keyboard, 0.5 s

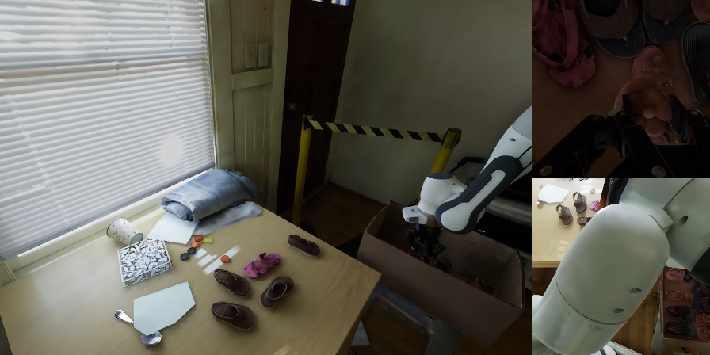R 613 751 687, 10 99 -9, 49 -13 -86, 38. Camera 754, 2 52 85, 100 -3 0

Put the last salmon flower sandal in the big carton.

> f4 q1 x38
